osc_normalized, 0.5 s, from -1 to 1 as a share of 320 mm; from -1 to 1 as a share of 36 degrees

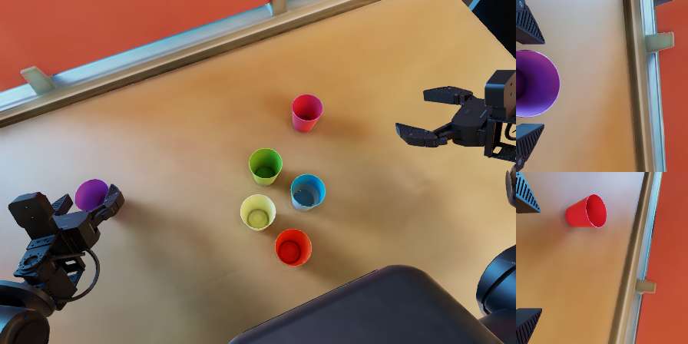R 375 -442 139, 75 32 -58, 40 -92 1, 108. L 495 280 82, 75 -13 -65, -17 -98 0, 93. Camera 151 22 766, 33 -14 -93, -40 -92 0

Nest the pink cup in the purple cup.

[0.000, 0.000, 0.000, 0.000, 0.000, 0.000, -1.00, -0.002, -0.271, 0.108, 0.001, -0.003, -0.170, -0.99]
